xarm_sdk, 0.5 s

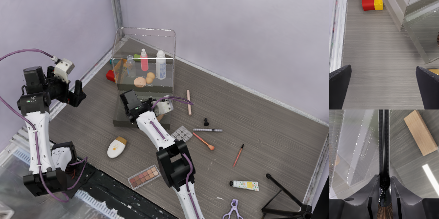R 343 154 105, 71 8 -70, -48 -67 -56, 16. L 194 365 275, 87 1 -50, 0 -100 -1, 89. Camera -231 -288 1215, 47 28 -84, 51 -86 0
right.set_servo_cartesian([342.9, 153.7, 104.9, -140.9, -26.4, -55.0])
right.set_gripper_position(151)
left.set_servo_cartesian([194.4, 365.2, 275.2, -178.4, -60.2, -1.4])
left.set_gripper_position(850)

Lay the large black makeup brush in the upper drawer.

right.set_servo_cartesian([342.6, 153.2, 103.9, -141.1, -26.4, -55.0])
right.set_gripper_position(296)
left.set_servo_cartesian([194.4, 365.3, 275.0, -178.4, -60.2, -1.5])
left.set_gripper_position(848)
